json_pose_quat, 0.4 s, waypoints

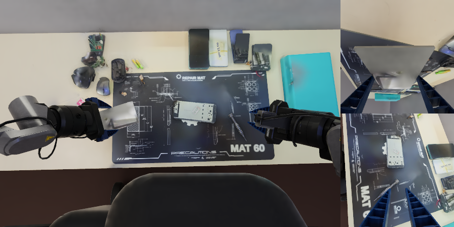R 282 -264 154, 26 51 -82, 97 -15 21, 28. L 289 193 84, 15 -44 -88, 95 32 1, 79. Camera 163 -6 898, 17 0 -98, 0 -100 0
{"right": {"position": [0.282, -0.264, 0.154], "rotation": [0.105, -0.705, -0.643, -0.280], "gripper": 0.028}, "left": {"position": [0.289, 0.193, 0.084], "rotation": [0.197, 0.568, 0.787, -0.138], "gripper": 0.079}}

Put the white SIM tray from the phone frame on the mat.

{"right": {"position": [0.312, -0.168, 0.098], "rotation": [0.092, -0.497, -0.851, -0.144], "gripper": 0.027}, "left": {"gripper": 0.072}}
